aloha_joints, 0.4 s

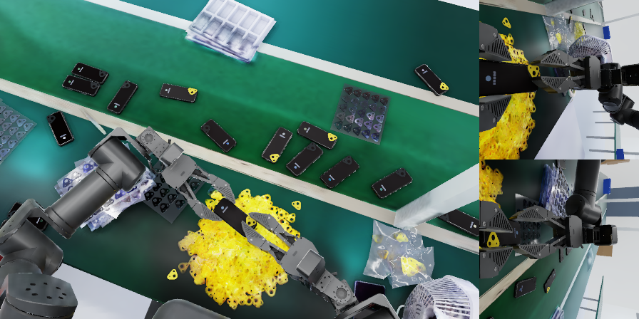R joints 14 -46 24 -134 -21 17 26, 325 22 115, 34 89 -30, 94 -33 6, 20. L joints -18 43 -27 -90 23 -10 -85, 338 94 92, -26 -90 -35, -94 32 -12, 46. Camera 152 -13 950, 35 13 -93, 35 -94 0
[-0.318, 0.748, -0.473, -1.572, 0.406, -0.173, -1.492, 0.43, 0.236, -0.800, 0.418, -2.346, -0.371, 0.297, 0.462, 0.19]

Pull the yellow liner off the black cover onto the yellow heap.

[-0.318, 0.748, -0.473, -1.572, 0.406, -0.173, -1.493, 0.01, 0.258, -0.822, 0.384, -2.388, -0.398, 0.316, 0.457, 0.12]
